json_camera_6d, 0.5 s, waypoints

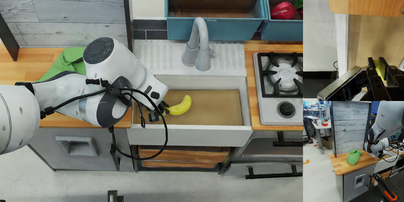R 34 22 1021, 41 37 84, -8 -90 43, 11. Camera 922, 0 -41 -91
{"arm": {"position": [0.034, 0.022, 1.021], "rotation": [-0.908, 0.243, 0.340, -0.079, -0.898, 0.432], "gripper": 0.011}}

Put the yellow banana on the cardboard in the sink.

{"arm": {"position": [0.036, 0.019, 1.051], "rotation": [-0.911, 0.228, 0.343, -0.073, -0.909, 0.410], "gripper": 0.000}}
